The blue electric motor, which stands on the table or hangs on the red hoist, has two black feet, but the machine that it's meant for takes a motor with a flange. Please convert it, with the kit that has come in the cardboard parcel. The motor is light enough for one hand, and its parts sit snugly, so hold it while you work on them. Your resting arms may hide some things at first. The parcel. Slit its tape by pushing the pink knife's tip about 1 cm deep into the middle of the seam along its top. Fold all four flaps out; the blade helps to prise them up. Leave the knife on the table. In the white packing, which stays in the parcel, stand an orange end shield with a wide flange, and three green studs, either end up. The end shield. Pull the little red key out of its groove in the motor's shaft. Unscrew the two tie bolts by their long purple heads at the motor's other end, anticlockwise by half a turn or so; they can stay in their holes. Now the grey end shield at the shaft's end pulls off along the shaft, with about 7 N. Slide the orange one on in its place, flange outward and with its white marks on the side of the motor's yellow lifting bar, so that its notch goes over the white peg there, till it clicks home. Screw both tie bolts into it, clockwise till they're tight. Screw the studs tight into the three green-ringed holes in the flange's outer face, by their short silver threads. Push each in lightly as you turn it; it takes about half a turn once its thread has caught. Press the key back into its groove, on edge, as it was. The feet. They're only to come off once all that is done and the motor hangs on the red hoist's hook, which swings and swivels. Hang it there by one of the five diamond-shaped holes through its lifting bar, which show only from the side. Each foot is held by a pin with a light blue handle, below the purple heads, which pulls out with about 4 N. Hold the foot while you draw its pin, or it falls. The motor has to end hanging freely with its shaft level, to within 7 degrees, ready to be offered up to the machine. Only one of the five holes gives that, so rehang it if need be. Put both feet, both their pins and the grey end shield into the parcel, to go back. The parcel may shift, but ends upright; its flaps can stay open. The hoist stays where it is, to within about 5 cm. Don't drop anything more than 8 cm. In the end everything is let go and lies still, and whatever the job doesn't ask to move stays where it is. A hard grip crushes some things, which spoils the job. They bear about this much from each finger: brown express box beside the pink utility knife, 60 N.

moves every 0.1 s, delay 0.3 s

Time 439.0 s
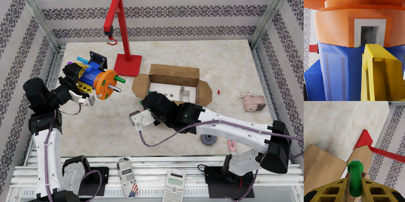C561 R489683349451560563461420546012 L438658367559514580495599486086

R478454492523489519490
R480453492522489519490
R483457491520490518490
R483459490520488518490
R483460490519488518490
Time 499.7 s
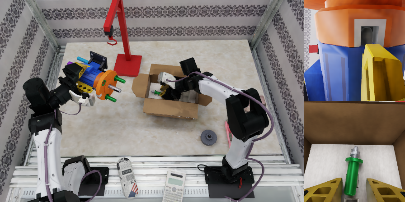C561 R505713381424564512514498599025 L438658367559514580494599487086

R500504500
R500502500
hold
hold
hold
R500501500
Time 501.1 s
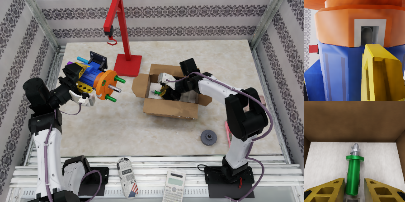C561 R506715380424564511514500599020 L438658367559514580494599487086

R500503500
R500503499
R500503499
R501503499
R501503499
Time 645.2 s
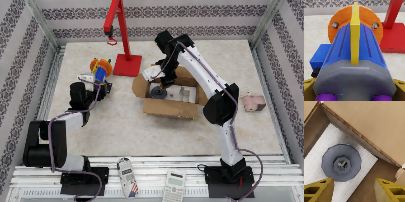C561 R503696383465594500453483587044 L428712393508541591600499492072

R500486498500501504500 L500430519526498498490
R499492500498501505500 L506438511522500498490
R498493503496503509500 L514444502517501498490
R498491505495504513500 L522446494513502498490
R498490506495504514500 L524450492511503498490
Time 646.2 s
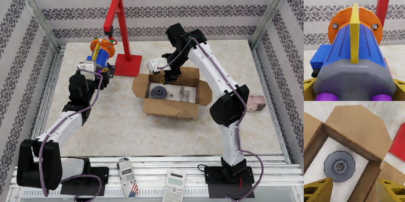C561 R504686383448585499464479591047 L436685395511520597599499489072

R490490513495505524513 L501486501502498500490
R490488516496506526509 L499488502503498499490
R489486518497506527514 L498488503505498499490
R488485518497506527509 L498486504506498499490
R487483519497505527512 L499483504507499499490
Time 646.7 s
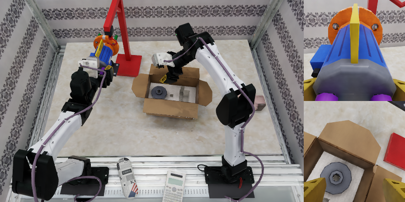C561 R503683386429570497477481595064 L442677392513522597599499487072

R488482519497505528508 L499482505508499499490
R489481519498506528507 L500482505508499499490
R490480519498506528500 L500483504508499499490
R490477520499506527500 L500483504508500498490
R491474519501505526500 L501484504508500498490
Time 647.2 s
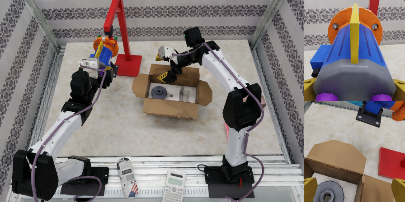C561 R501681391411546500493486599083 L441678392511524597599499489072

R493475516503504521500 L501484504507500498490
R495474513504504519500 L501484504507500498490
R496474512504504518500 L501484504508500498490
R497478511503504517500 L501484504507500498490
R498481510503504515500 L501485504507500499490
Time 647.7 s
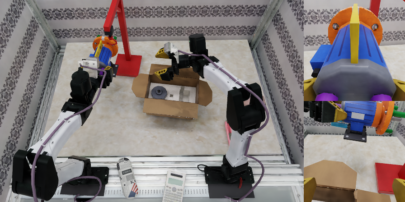C561 R499679396402520506505496600084 L441678392511523597599499489072

R498485510503505513500 L501485504507500499490
R499494509503504509500 L501485504507500499490
R499501509502504505500 L501485504507500499490
R498506509502503503500 L501485504507500499490
R499511509501503502500 L501485503507500499490
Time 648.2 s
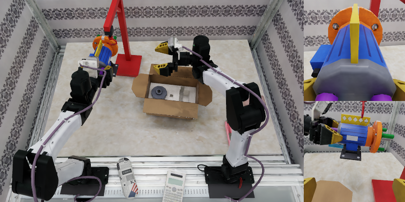C561 R498671397400503509509497600084 L441677392511523597599499489072

R499513509501503501500 L501485503507500499490
R498515509500503500500 L501485503507501499490
R498516509499503500500 L502486503507501499490
R499514508499503500500 L502486503507501499490
R499507506 L501485503507501499490
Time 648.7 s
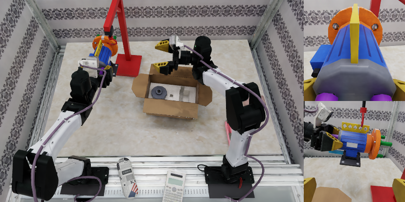C561 R498668397400499509509495599084 L441677392510523597599499490072

R500500504 L501486503507501499490
R500497503 L502485503507501499490
R500497501 L502485503507501498490
L502485503507501498490
L501484503508501498490
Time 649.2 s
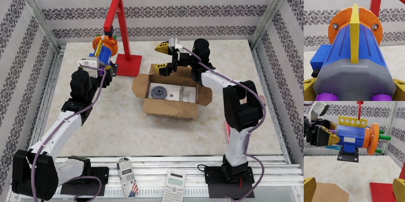C561 R498672399401499510510496599084 L441677392510523597599499490072

L501484503508501498490
L502484502508501498490
L502483502508500498490
L502483502508500498490
L501483503508500498490
L501484503508500499490
L501484503508500499490
L500483503508500499490
L502482503508500498490
L504480502508500498490
L508476502508500498490
L511473501508500498490
L511472502508500498490
L508471502508498498490
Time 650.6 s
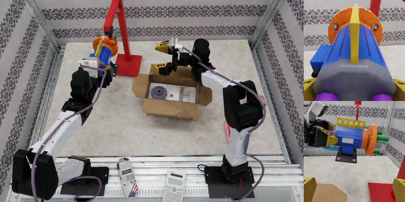C561 R498672400401499512512496599084 L442678392511523597599499489072

L504472503507496498490
L500476503507496498490
L500479503506496498490
L500482503506496498490
L499482503506496498490
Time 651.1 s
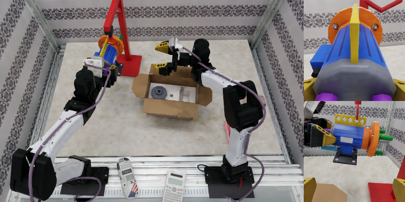C561 R498672399401499512512496599084 L447675391515522596599499485072

L499481503506496498490
L497481503506496497490
L496481503506496497490
L496480503506496497490
L496480503506496497490
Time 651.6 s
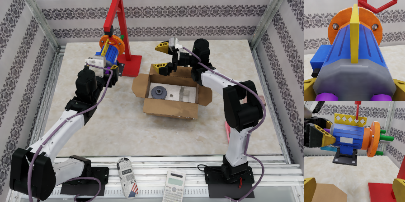C561 R498672399401499512512496599084 L448675391514522596599500485072

L497481503507497497490
L498483503506498498490
L500487502506499498490
L501487502505500498490
L501488502505500498490
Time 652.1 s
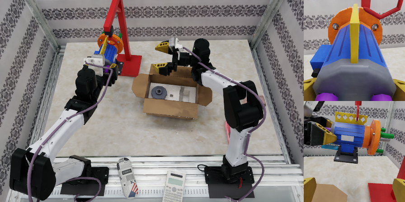C561 R498672399401499512512496599084 L447673392511521597599500488072

L501488502505500498490
L501489502505500499490
L501489502505501499490
L501489502505501499490
L501487502506501499490
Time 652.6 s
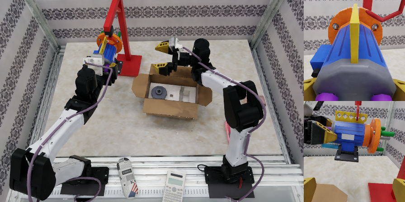C561 R498672399401499512512496599084 L447673392511521597599499489072

L501485502507501498490
L501482502508501498490
L501480503509501498490
L502480503509501498490
L502480503509501498490
L501480503509500498490
L501480503509501498490
L501480503509501498490
L501480502509501498490
L502481502509501498490
L502480502509501497490
L502479503509501497490
L502478503510501497490
L503477502510501497490
L503476503511501497490
L503476503511501497490
L502476503511501497490
L502477503510501497490
L502478503510501497490
L503478502510501497490
L503478502510501497490
L502478502510501497490
L501478503510500497490
L501477503511500497490
L502475503511500497490
L501475503511500497490
L501476503511500497490
L504476502511501497490
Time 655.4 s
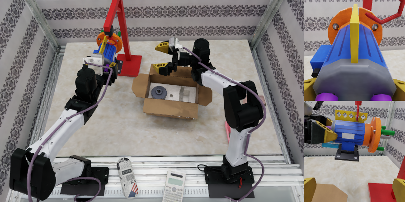C561 R498672399401499512512496599084 L447672392511520597599499489072

L507476501511502497490
L510477500510503497490
L512478500510503497490
L512478499510503497490
L511478500510503497490
L511478500510503497490
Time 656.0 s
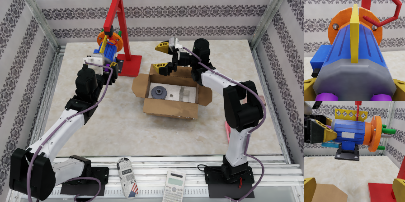C561 R498672399401499512512496599084 L448671392512519597599499488072

L508478500510502497490
L506478501510501497490
L505478501510501497490
L504478502510501496490
L503478502510501496490
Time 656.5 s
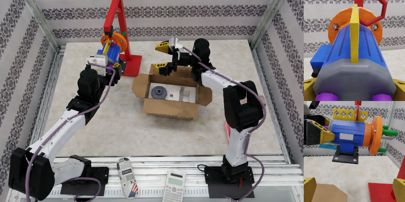C561 R498672399401499512512496599084 L451671391515519597599499485072

L503478502510501496490
L503478502510500497490
L502478502510500497490
L502478502510500496490
L502478502510500496490
L501477502510500496490
L501477502510500496490
L501478502510500496490
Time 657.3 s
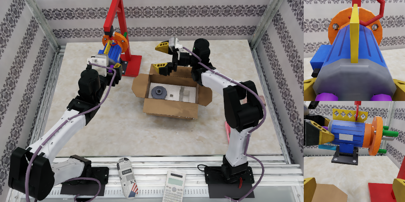C561 R498672399401499512512496599084 L452671391516519597599499484072

L501477502510500496490
L502479502510500496490
L504481502510500496490
L507485501510500496490
L508488501510500496490
L506493502510499496490
L502497502510498496490
L498495502509497496490
L497496502508492497490
L497496502508489497490
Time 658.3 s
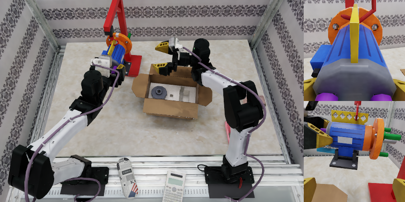C561 R498672399401499512512496599085 L456673390519518597598499481072

L497495502508489496490
L496497502508487496490
L495500502506485496490
L494501502506485496490
L494502501505485496490
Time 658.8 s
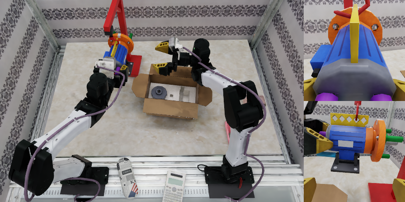C561 R498672399401499512512496599085 L458674391514516598599500485072

L494503501504485496490
L492503500503488496490
L492502500503491497490
L491501501502493497490
L492500501502494497490
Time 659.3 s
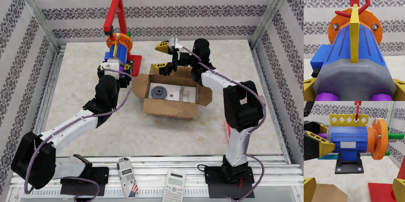C561 R498672399401499512512496599085 L460674391503512599600500497072

L493499501502495497490
L493499501502495497490
L494499501502496497490
L495499500502497497490
L496498500503498497490
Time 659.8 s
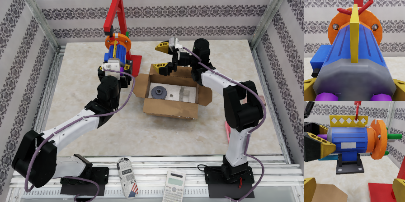C561 R498672399401499512512496599085 L459675391499512599600500501072

L498498500503499498490
L499498500502499498490
L499498500
L500498500
L500497500
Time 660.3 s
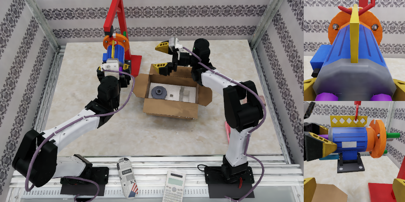C561 R498672399401499512512496599085 L458675391496511599600499504072

L501497500
L501497500
L501500500501501500490
L500502500500501501490
L500505500498501502490
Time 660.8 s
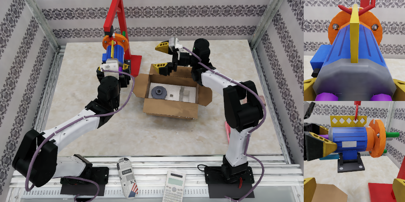C561 R498672399401499512512496599085 L458675391495511599600498505072

L501508500497501503490
L502507500497501503490
L501507500497501503490
L501507500497501503490
L501507500497501503490
L501507500497501503490
L501507500497501503490
L501507500497501503490
L501507500497501503490
L501509500496501503490
L501511500495501504490
L501512499495501504490
L501514499494501504490
L501514499494501504490
L501514499494501504490
L501514499494501504490
L501514499494501504490
L500514499494501504490
L500514499494501504490
L500514499494501504490
L501513499494501504490
L501513499494501504490
L501513499494501504490
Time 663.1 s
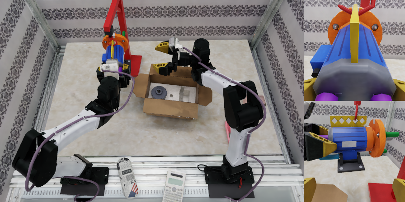C561 R498672399401499512512496599085 L458675391495511599600498505072

L500513499495501504490
L500513499495500503490
L500512498496500503490
L500512498496500503490
L499512499496500503490
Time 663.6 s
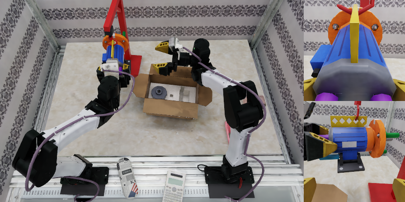C561 R498672399401499512512496599085 L458675391495512599600499505072

L498512499496500503490
L499511499496500503490
L499511499496500502490
L500511499497500502490
L499510499497500502490
L500510499497500502490
L499510499497500502490
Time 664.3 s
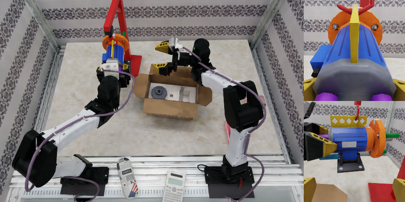C561 R498672399401499512512496599085 L458675391495512599600499505072

L499510499497500502522
L499510499497500502522
L500510499497500502519
L502491502504500497500
L503478505509500494500
L503475505510500493500
L504473500510500493500
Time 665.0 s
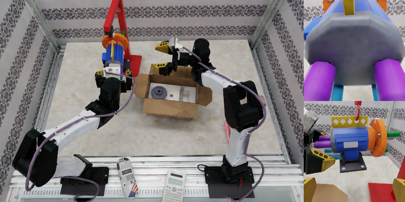C561 R498672399401499512512496599085 L457684389494523597600508505092

L504471494510500493500
L504471489510500493500
L503470486510500493500
L499472486509499493500
L495478488507497494500
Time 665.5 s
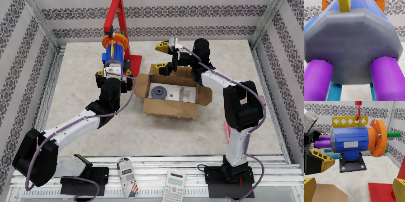C561 R498672399401499512512496599085 L458683389495522597600507504092

L494482489506496495500
L494486489505496496500
L494487488505496496500
L493487488505496496500
L493487491504496496500
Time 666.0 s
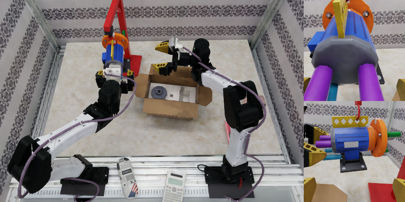C561 R498672399401499512512496599085 L460678385499517598600504501092

L492488494504496496500
L493490496504496496500
L493490497504496496500
L493489497504496496500
L494489497504496496500
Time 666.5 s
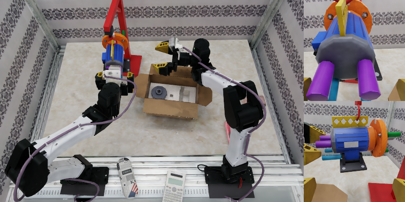C561 R498672399401499512512496599085 L460677383499517599600504501092

L495490497504497496500
L496493498503498496500
L498495499502498497500
L500496500502499497500
L501496501
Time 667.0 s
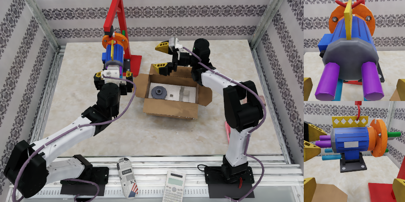C561 R498672399401499512512496599085 L459675382496515599600503503092

L501496501
L501498501
hold
hold
hold
